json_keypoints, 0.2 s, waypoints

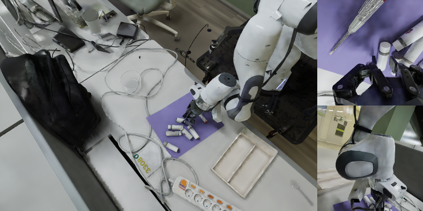R 473 -136 29, 35 -20 -91, 78 61 17, 36. Camera 835 95 983, -29 -35 -89, -75 66 -1
{"arm": {"points": [430.2, -112.2, 138.6, 450.6, -152.8, 24.0, 494.5, -118.6, 33.6]}}

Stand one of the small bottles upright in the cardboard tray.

{"arm": {"points": [432.5, -112.3, 132.4, 453.5, -152.4, 17.8, 497.2, -118.6, 27.7]}}
